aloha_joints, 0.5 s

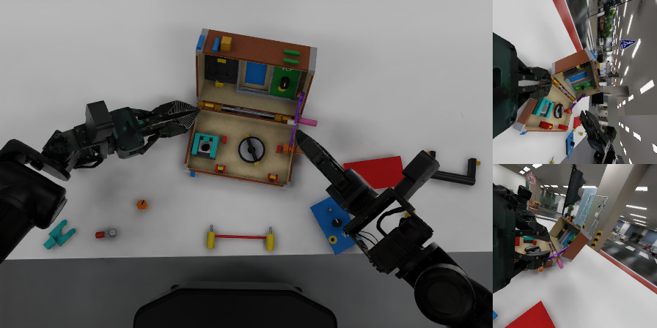R joints -21 -57 60 -111 -116 -14 -8, 486 -113 90, 75 53 -40, -8 -52 -85, 25. L joints -46 36 -80 -52 53 -26 -38, 544 93 36, 40 -86 -32, -91 -42 -1, 0. Camera 303 -1 843, 17 -1 -98, 2 -100 2
[-0.805, 0.636, -1.393, -0.900, 0.931, -0.451, -0.656, 0.00, -0.368, -1.002, 1.052, -1.934, -2.026, -0.238, -0.132, 0.27]

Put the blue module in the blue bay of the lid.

[-0.799, 0.643, -1.403, -0.905, 0.927, -0.433, -0.648, 0.00, -0.498, -1.145, 1.090, -1.909, -1.874, 0.067, -0.049, 0.27]
